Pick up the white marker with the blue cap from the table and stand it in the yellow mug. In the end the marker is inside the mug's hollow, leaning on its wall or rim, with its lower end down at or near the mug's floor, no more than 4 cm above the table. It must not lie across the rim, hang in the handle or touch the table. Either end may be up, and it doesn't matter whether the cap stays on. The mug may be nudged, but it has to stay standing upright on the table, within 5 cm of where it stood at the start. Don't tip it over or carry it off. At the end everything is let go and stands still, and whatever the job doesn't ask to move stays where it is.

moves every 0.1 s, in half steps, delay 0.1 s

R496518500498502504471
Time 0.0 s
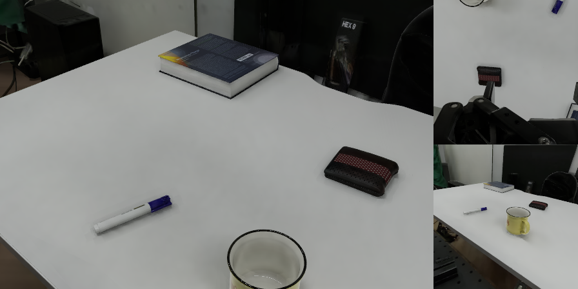C535 R488536391533594502424525560084e414442287

R494538499495504509471
R486572499490510519472
R480602500486514527489
R474630502483520536500
R472644506482524542500
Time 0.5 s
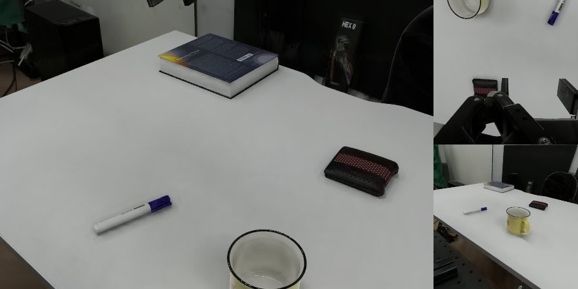C535 R486548390524597495424522561055e420442294

R475652508478528546500
R479652512476530548500
R483652514474530550500
R483652516475532552500
R485648515473532555500
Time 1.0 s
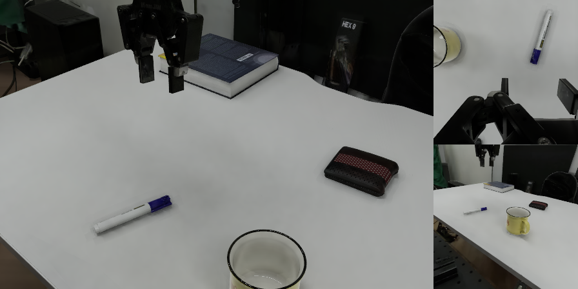C535 R480577388494598479429511570055e439448312

R485642515473532557500
R489624517475530552500
R492606519478526548500
R494576521483520538500
R496552518489516531500
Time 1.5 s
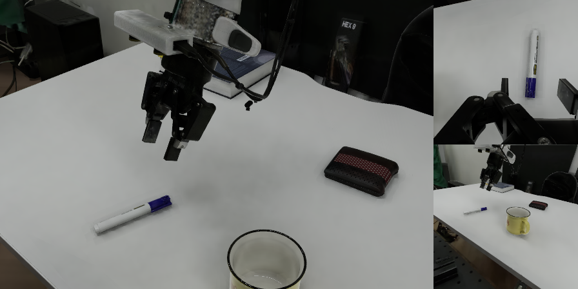C535 R478600388464588468439504579055e458461328

R495522516494510521500
R497502514497506512500
R497488510501504508500
R497484508501502506500
R494484505
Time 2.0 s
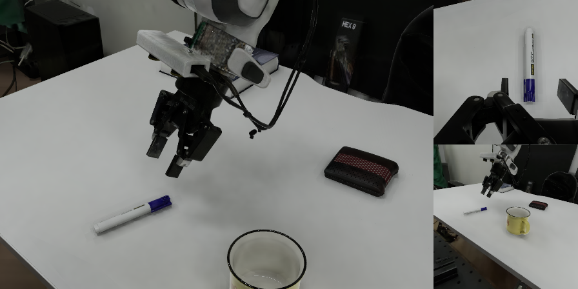C535 R478606390455583466443502582055e466469333

R494486505
R496490502
R498492502
R500496500
hold
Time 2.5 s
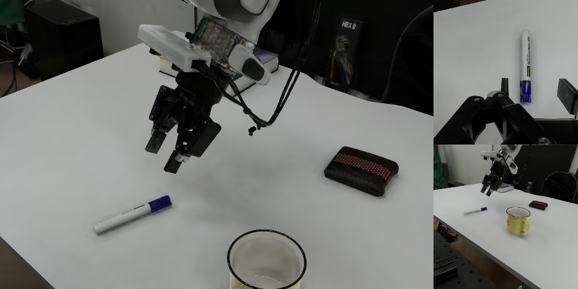C535 R477604390453582467444501583055e466469333

hold
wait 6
R494518497
R490536497
R486560495500502500500
R484580497
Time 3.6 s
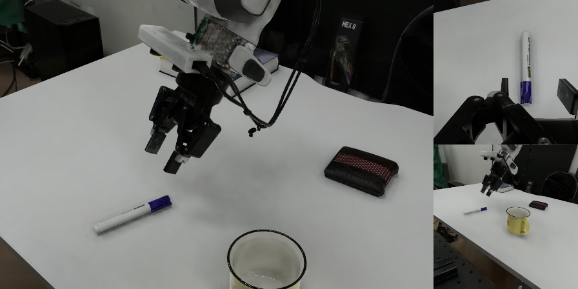C535 R477606390452581467444501583055e467470334

R486578499
R488576501
R492566505
R497556506
R499550506
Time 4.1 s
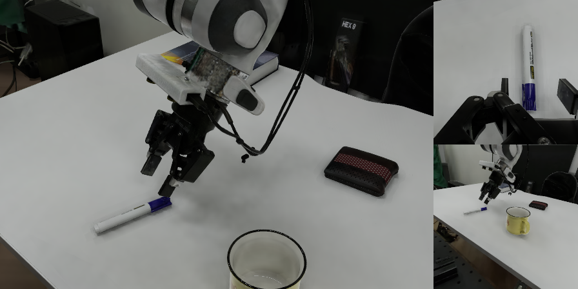C535 R474616389451581467445500583055e469475336

R501544508
R503540508
R505538510
R505538510
R505540510
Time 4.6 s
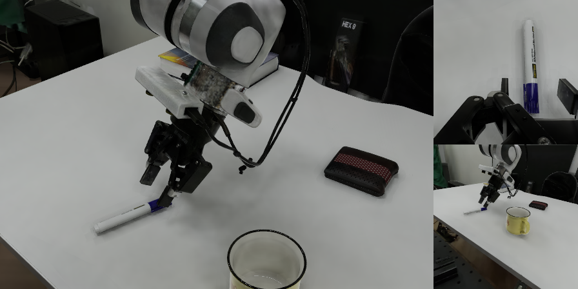C535 R474620388451581468445500584055e470477337

R505536510
R505532508
R505526508
R507522507
R507520509
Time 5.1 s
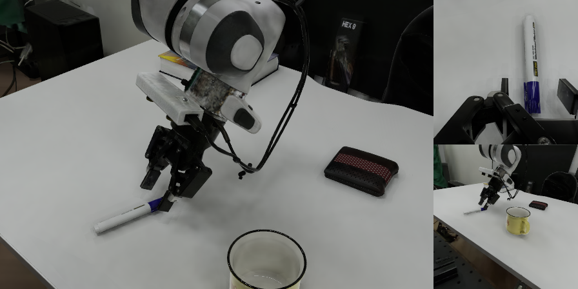C535 R473622388450581468445500584055e471479338

R507520507
R505520506
R502516504
R504510500
R504502498
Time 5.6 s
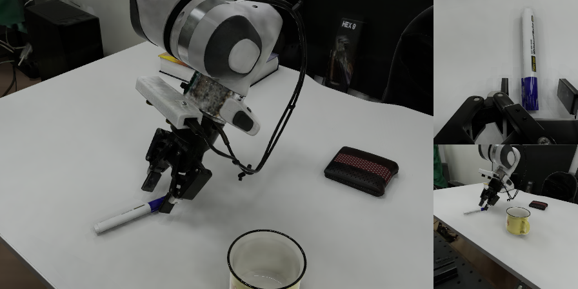C535 R473625390452581468445500583055e471480339

R506498497
R504496498
R502496498
R500496498
R498496496
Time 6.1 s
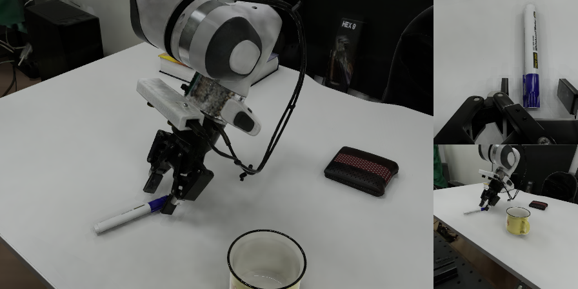C535 R474625390453582467444501583055e471480340

R498496498
R498496498
R498496498
R498496498
R498496498
R498496498
R498496498
R498496498
R498496498
R498496498
R498496498
R498496498500500500460
R498496498500500500460
R498496496500500500460
R498496496500500500462
R500498496500500500478
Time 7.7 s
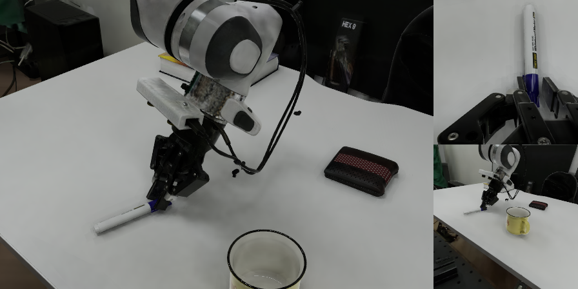C535 R474625390452582467444501583015e471480340

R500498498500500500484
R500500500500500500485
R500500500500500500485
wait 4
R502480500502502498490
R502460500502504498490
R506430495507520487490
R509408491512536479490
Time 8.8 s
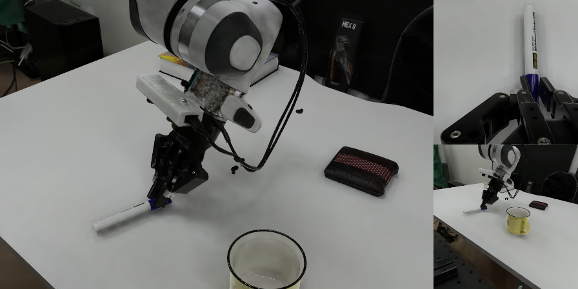C535 R475622389453583468446502584015e469475336

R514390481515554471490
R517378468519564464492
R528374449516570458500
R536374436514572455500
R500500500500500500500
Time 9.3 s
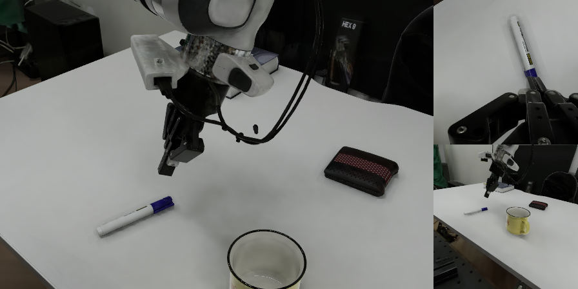C535 R481602385466594489479504598000e459459324

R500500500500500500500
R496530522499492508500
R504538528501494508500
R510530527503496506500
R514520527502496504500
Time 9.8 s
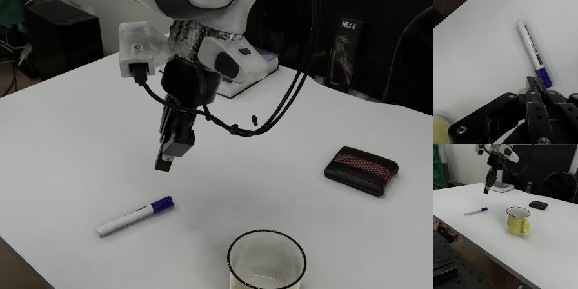C535 R479601382467594488481506598000e453454319

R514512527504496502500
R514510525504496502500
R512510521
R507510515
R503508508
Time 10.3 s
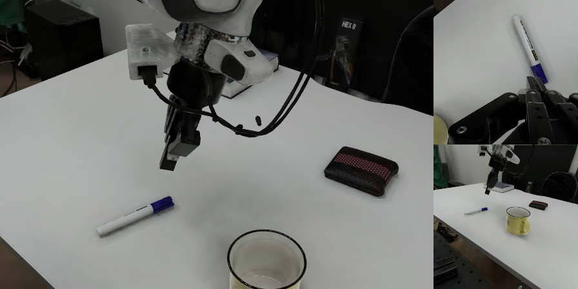C535 R481602384467594489479504598000e455455321

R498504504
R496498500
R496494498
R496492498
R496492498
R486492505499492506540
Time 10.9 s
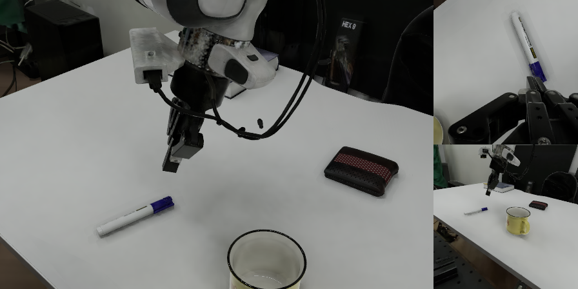C535 R482603385467594489479504598000e456456323

R477494510497484512540
R472498519496472518540
R470506525494466523540
R474524524494460525528
R482540522492458525515
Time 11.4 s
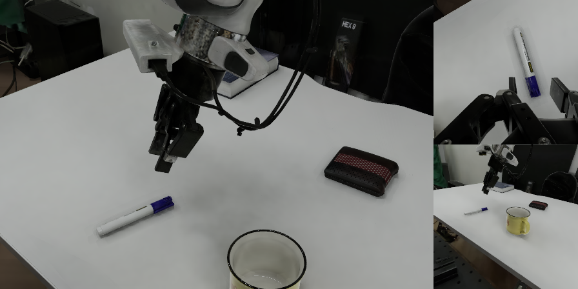C535 R477601386460590482466503594046e457458325

R493566515490458525500
R501584510490458523500
R507572507491470517500
R509572507495480509500
R509564505496490502500
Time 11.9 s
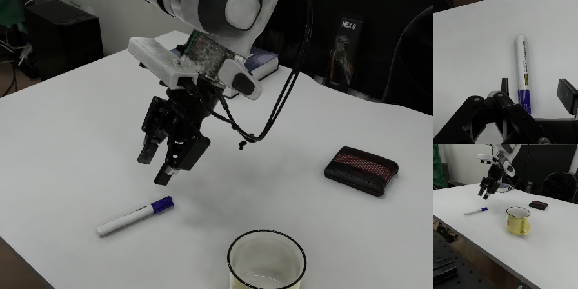C535 R474610388452582469446500584055e465469333

R508554503498492498500
R510548501498494496500
R510542501500494496500
R512540501499496494500
R512532501499496494500
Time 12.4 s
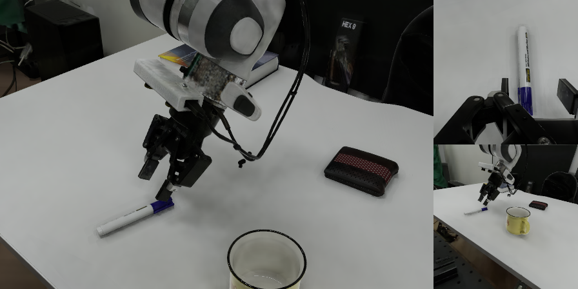C535 R473618389450580467444499583055e469475337

R512530501499496494500
R512530501499496494500
R512534501499496494500
R512536499499496494500
R512534499499496494500
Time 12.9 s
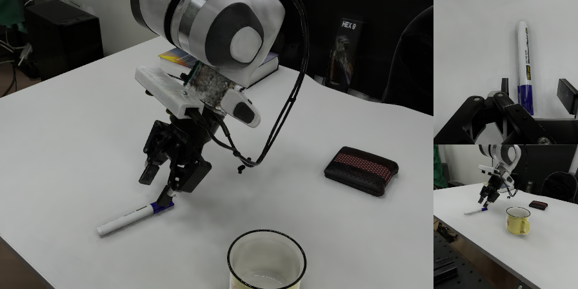C535 R473621389450580467444499583055e470477338

R514528499499496494500
R514522499499496494500
R514518499501496494500
R514516499501496494500
R512514497499496494500
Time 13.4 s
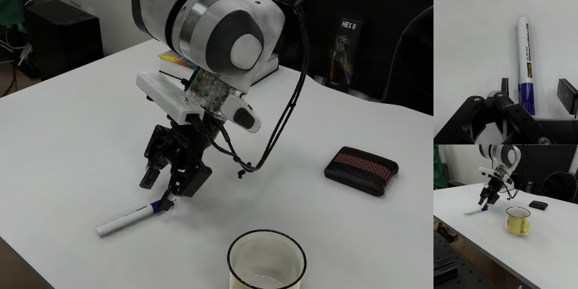C535 R474622389451581467444499583055e471479339

R508512497499496494500
R504510498
R502506500
hold
hold
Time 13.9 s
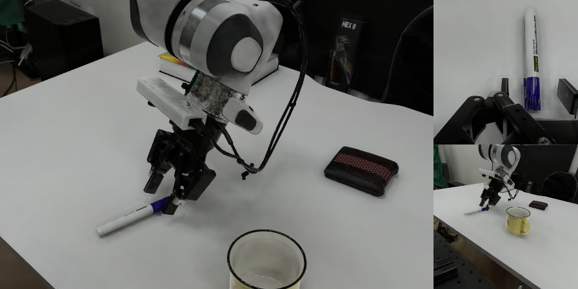C535 R475624388453582466442500581055e471479339

R498496502
R496496502
R496496502
hold
hold
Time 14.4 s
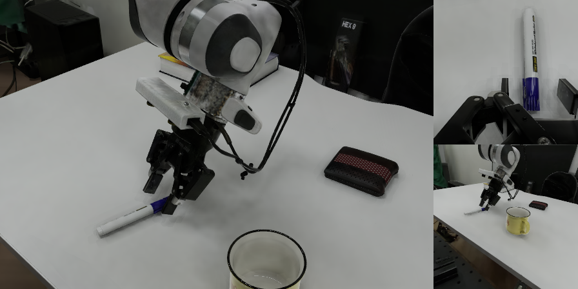C535 R475624389453582466442501582055e471479339

hold
hold
hold
R502500498500500500460
R502502498500500500460
R502502498500500500460
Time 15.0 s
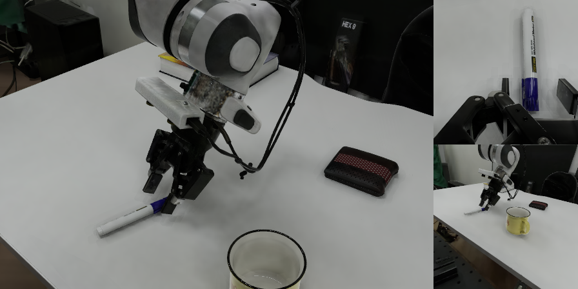C535 R474624389453582466442501582045e471479339

R502502498500500500463
R502502498500500500479
R502502498500500502485
R502502498500500502485
R502502498500500502485
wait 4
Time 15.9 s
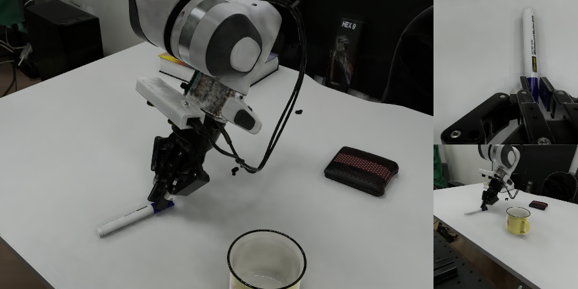C535 R475624389453582466443501582015e471479339

hold
hold
hold
hold
hold
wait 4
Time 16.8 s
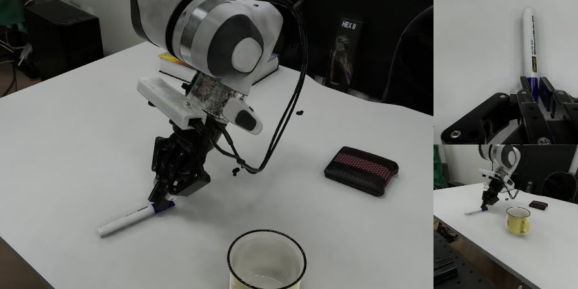C535 R475624388453582466442501582015e471480339

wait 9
R498496500
R498490500
R498482500
R498474500
R498474500
R498474502
R498476502
R500476502
R500476502
R500476502
R500476502
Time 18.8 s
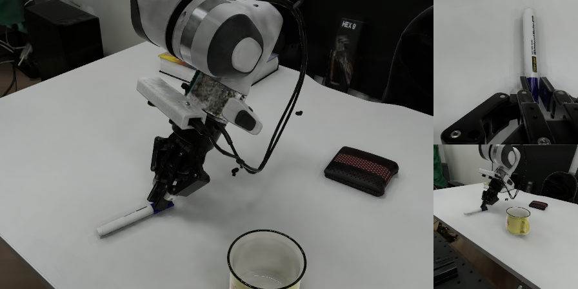C535 R475624388453581466442500581015e471480339

R500478502
R500482500
R498490498
R496498496
R493502495
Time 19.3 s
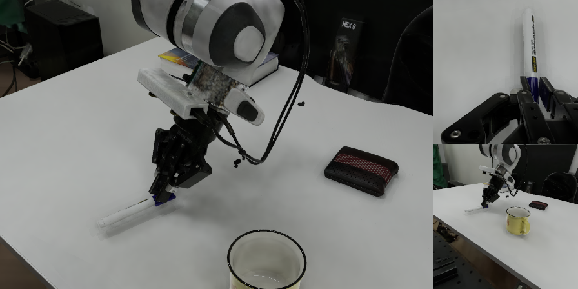C535 R475621389453582466442500581015e470478338

R493504495
R498504498
hold
R502502504
R502502504
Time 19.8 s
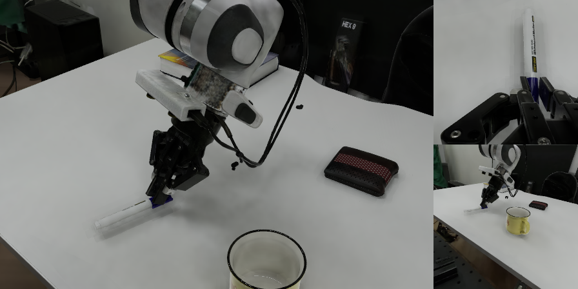C535 R474621388452581466442500582015e470477338

R502482502502504496490
R504460500504506496490
R508434495507522487490
R511416489510536479490
R518400476513550467490
R521388460513560461490
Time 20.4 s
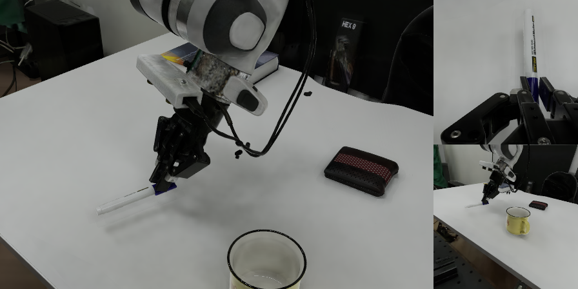C535 R477612390454586478455499589015e465468331

R529384443510564457490
R536384431508568455490
R549390419504570453490
R558398412502570452490
R570408403498570452490
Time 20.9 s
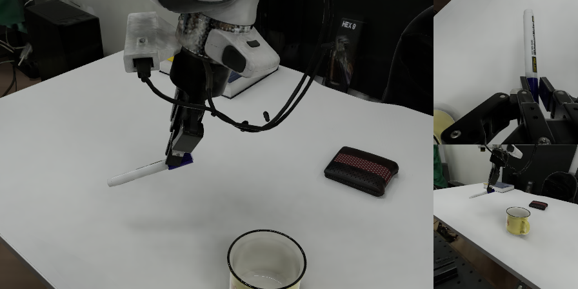C535 R486593379475597498497501600015e448450313

R579414397496570452490
R592426385490568453490
R602434378486568453490
R609446376482566455490
R613456375480564458490
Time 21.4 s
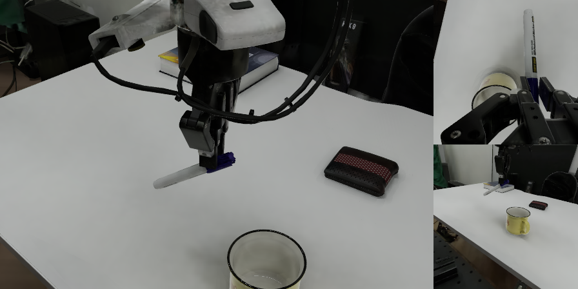C535 R502581358503600497542502591015e433443299

R608468388481556464490
R602476401481550468490
R582484426484538475490
R567486446486528481490
R546488474489516489490
